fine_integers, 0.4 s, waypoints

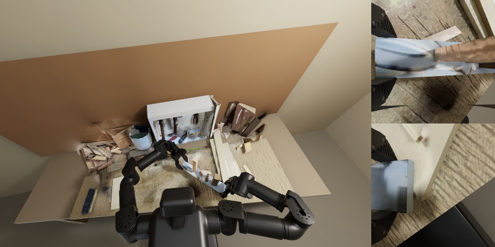R 213 -329 76, 15 20 -97, -80 61 0, 79. L 429 -47 83, -31 -40 -87, -79 61 0, 67. Camera -57 -53 1244, 63 -3 -77, -8 -100 -3
21255,-32890,7556,-12915,26057,1653,7911,42898,-4662,8302,11707,-23821,3132,6683

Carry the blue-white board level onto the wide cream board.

27124,-47449,7523,-17389,23466,2259,3769,37511,-13446,8174,16005,-21585,4351,2652
